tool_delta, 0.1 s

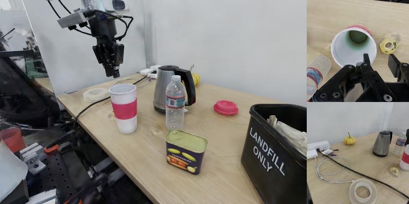R -140 135 489, 5 100 -4, -75 7 66, 37. Camera 336, -2 45 89, 100 3 0

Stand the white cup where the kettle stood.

R500501526500500500501
